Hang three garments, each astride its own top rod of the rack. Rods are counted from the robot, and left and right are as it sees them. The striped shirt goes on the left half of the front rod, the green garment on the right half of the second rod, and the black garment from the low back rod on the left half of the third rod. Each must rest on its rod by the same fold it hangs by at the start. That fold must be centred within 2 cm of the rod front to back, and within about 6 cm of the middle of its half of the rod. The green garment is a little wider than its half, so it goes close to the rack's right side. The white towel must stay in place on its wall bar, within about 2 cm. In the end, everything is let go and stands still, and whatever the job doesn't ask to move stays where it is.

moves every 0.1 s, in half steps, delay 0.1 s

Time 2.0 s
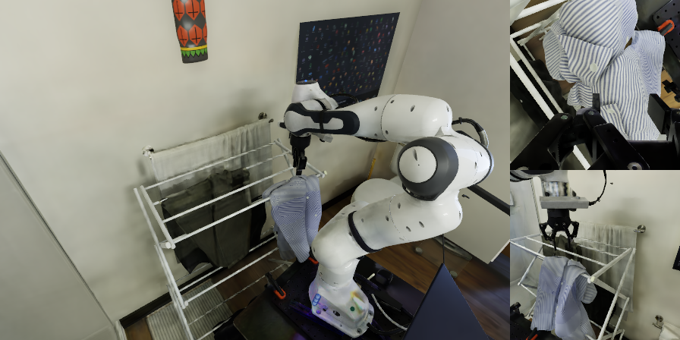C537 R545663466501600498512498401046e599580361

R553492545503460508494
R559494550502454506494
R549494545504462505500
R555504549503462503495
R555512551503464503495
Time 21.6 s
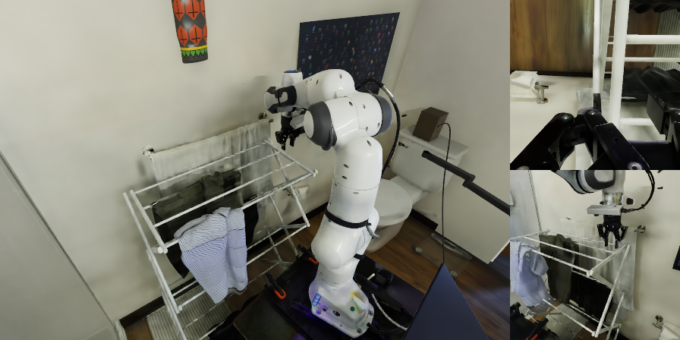C537 R540670521502600501420502440046e560576405

R494508500
R494506500
R494506500
R494506500
R496504501
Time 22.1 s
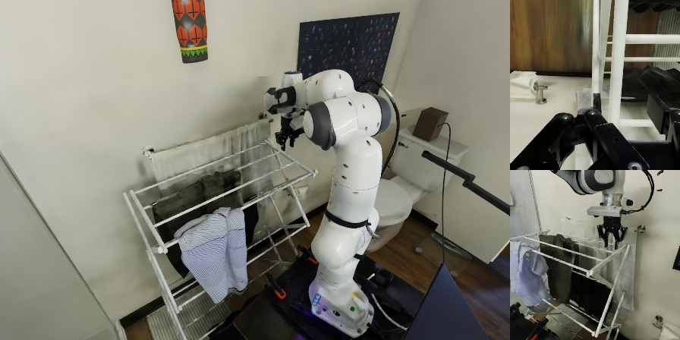C537 R539671521501600500420501440046e560576405

R498504501
hold
hold
hold
hold
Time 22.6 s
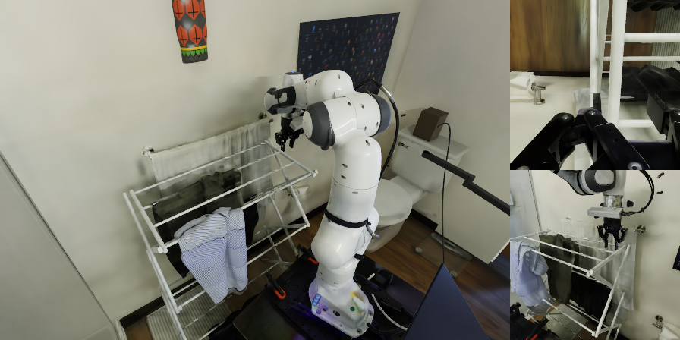C537 R539671521500600500420500440046e559577405

hold
hold
R503516501
R507534502
R509550501
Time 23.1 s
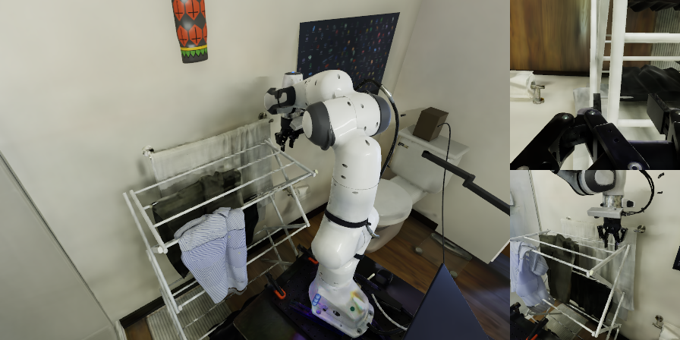C537 R539672521500600500420500440046e559577406

R508556499
R506544498
R504536499
R504530499
R504526499
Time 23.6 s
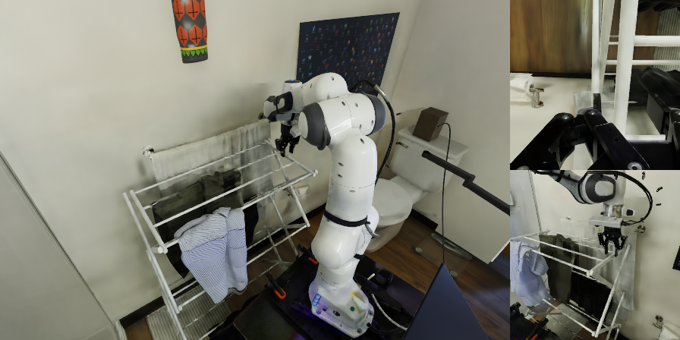C537 R540680521501600500420501440046e557578408

R504520499
R506518498
R506518498
R506520498
R506522498
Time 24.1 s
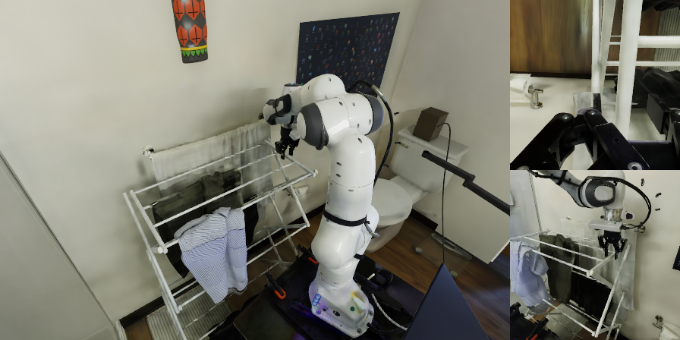C537 R540683521501600500420501440046e556578409

R504518499
R504512499498500501460
R503508497498500501460
R504504499498500501460
R504502499499500503467
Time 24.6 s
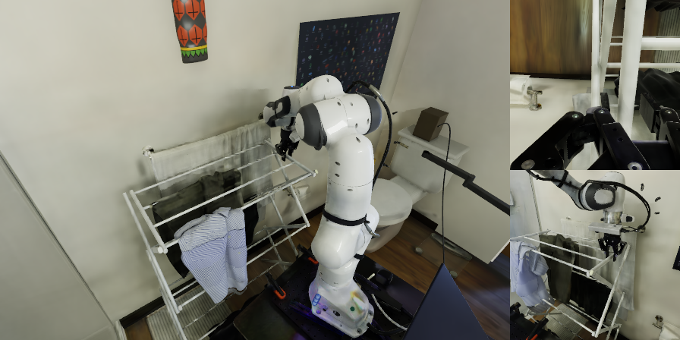C537 R540686521501600500420500439028e556579409

R504502499501500502477
R503502497498500501485
R503502497500500500485
R503502497500500500485
R503502497
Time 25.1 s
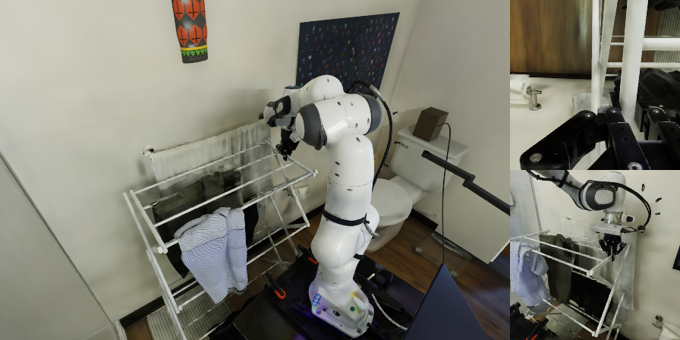C537 R540686522500600500420500439015e556579409

R503502497
R503502497
R503502497
R503502497
R503502497
R503502497
R503502497
R503502497
R503502497
R503502497
R503502497
R503494497
R503488497
R503482497
R505476496
R509472497
R513468496
R520466495500502500490
R526466495
R524466496
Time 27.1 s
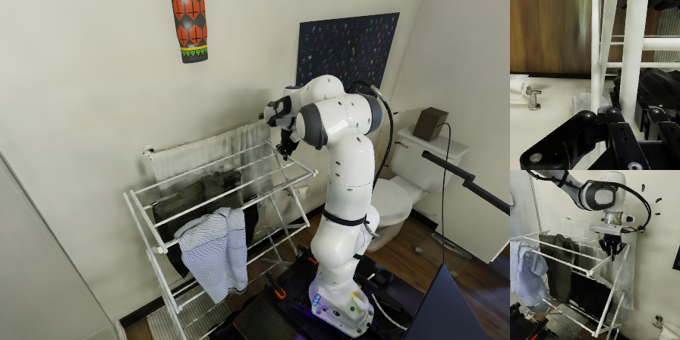C537 R540686521500600500420500440015e556579409

R530466496499504498490
R533466497
R534466499
R535466499
R538466500
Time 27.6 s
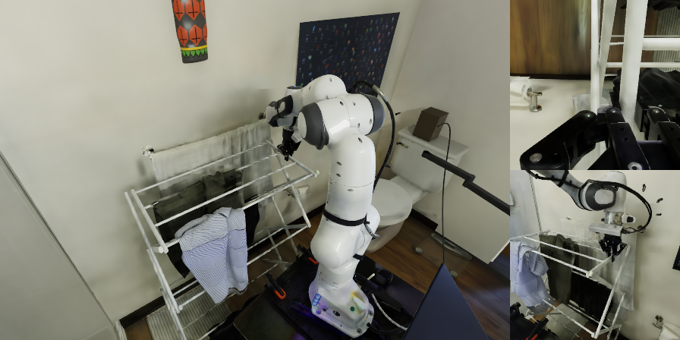C537 R542686521499600500420499440015e557578409

R534466499
R532466500
R528466501
R524466502
R524466502
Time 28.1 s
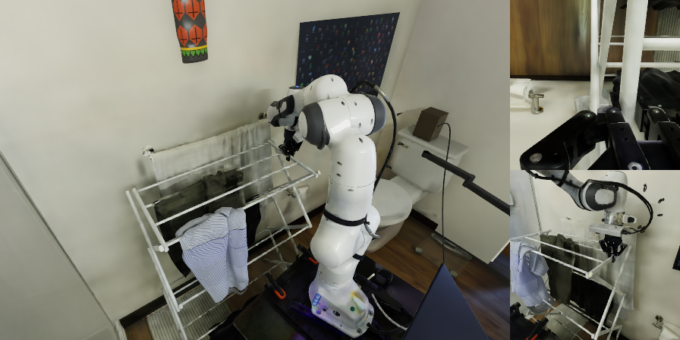C537 R543686520499600499419499441015e558578409

R524466502
R524466502
R522466503
R516466503
R514466504
R512466504
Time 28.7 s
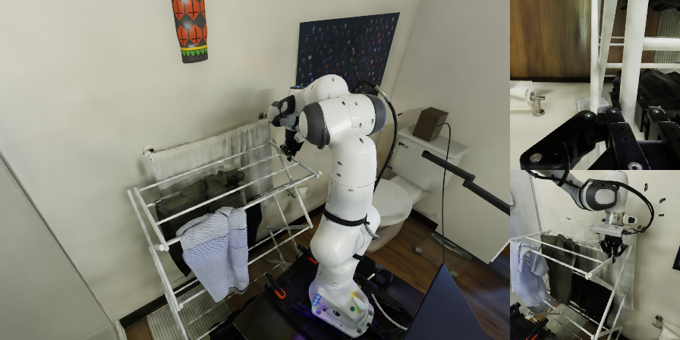C537 R545686520499600499419499442015e558578408

R512466504
R509466508
R501466510
R493468511
R487470513
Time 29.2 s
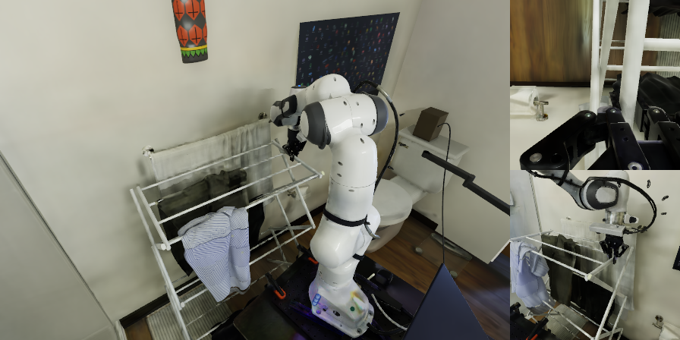C537 R548685519502600498419500441015e559578408

R485478511
R486486509
R489496506
R495502504
R496506501
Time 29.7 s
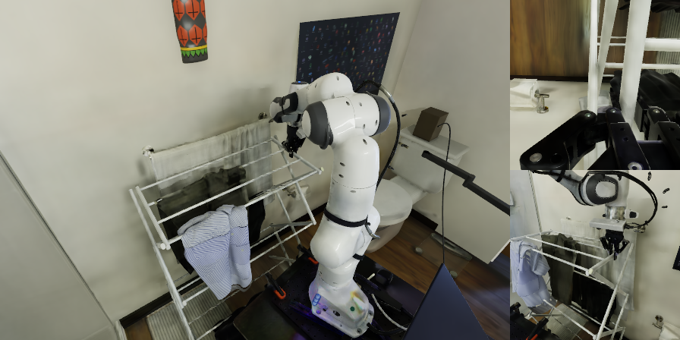C537 R547681520501600500420500440015e560577407

R498506501
R498506501
R503506503501504502490
R508506506
R513506508501506502490
R516506509
R516506511
R517506513
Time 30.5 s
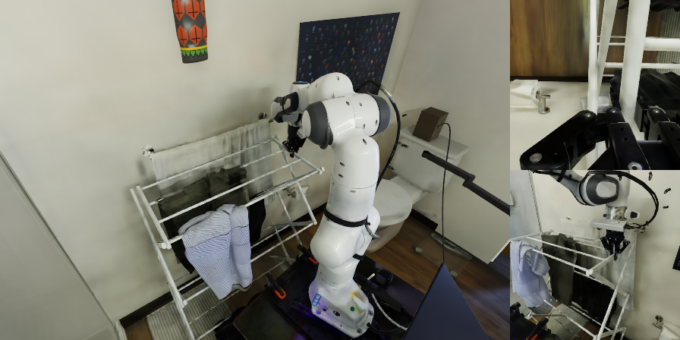C537 R548681521500600500419500441015e560577407

R515508514
R515510514500504500490
R509514514
R504518513
R502522512
